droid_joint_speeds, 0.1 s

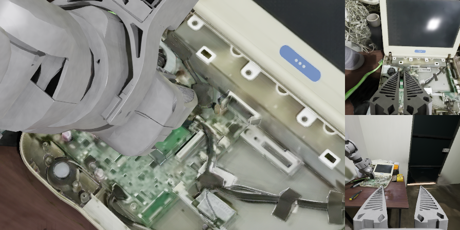R joints -143 4 9 -168 4 -24 7, 361 -263 213, 94 0 -34, 1 -100 3, 119. L joints -32 -25 -166 -49 153 28 3, 711 63 33, 43 -3 -90, -7 -100 0, 11. Camera 447 -143 804, 30 23 -93, 60 -80 -1

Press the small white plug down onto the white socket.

[0.00, 0.00, 0.00, 0.00, 0.00, 0.00, 0.00, 0.01, 0.00, 0.00, 0.00, 0.03, 0.00, 0.03, 0.01, 0.91]
